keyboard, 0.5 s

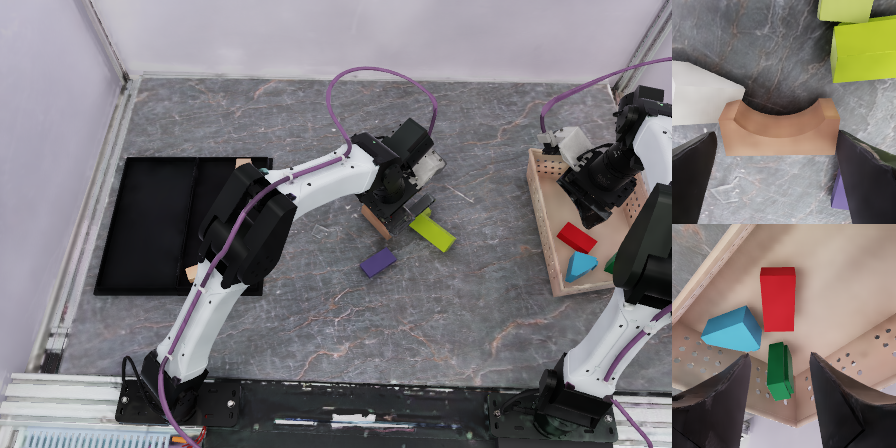R 444 848 504, -12 99 12, 70 -1 72, 43. L 76 918 546, 21 93 29, 63 9 -77, 83. Camera 955, -1 87 50, 100 1 0

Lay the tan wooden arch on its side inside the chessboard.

L> f1
